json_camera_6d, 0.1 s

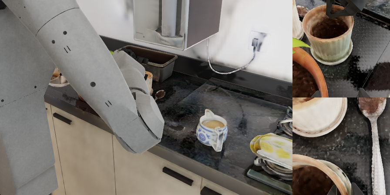R -33 -33 1272, 22 48 85, 89 26 -37, 13. L -241 -94 1229, 86 46 20, -5 48 -88, 33. Camera 660, 0 -88 -47
{"right": {"position": [-0.033, -0.033, 1.272], "rotation": [0.405, -0.837, 0.369, 0.889, 0.265, -0.375], "gripper": 0.013}, "left": {"position": [-0.241, -0.094, 1.229], "rotation": [0.501, -0.746, -0.438, -0.052, 0.479, -0.876], "gripper": 0.033}}

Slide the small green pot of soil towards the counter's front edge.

{"right": {"position": [-0.040, -0.036, 1.260], "rotation": [0.404, -0.847, 0.346, 0.890, 0.275, -0.365], "gripper": 0.000}, "left": {"position": [-0.241, -0.094, 1.230], "rotation": [0.501, -0.746, -0.438, -0.052, 0.479, -0.876], "gripper": 0.034}}
